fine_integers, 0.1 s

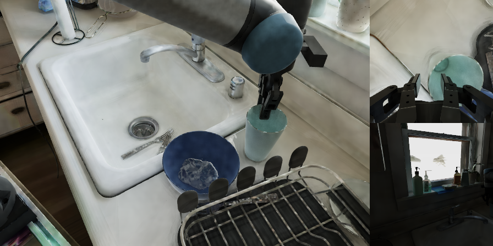R 546 -353 123, -11 -7 -99, -81 -57 13, 34. Camera 78 -499 557, 53 43 -73, 63 -77 0
54592,-35299,12331,26824,-14033,-933,3359

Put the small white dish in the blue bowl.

54579,-35257,12565,26836,-14034,-1008,3374
